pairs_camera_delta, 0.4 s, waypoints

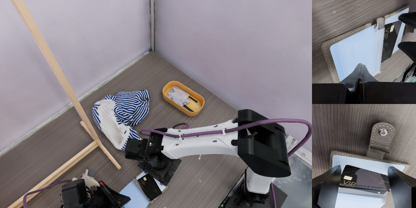R -3 256 717, 6 47 88, 83 47 -31, 64. L -101 313 664, 41 -4 91, 57 -76 -29, 0. Camera 759, 0 -54 -84

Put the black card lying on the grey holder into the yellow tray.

R: position x=+4 y=+4 z=+1 rotation rx=-0.7 ry=+0.8 rz=-1.1 grip=-11 | L: position x=-2 y=+8 z=+2 rotation rx=-1.8 ry=-1.0 rz=+0.1 grip=+1
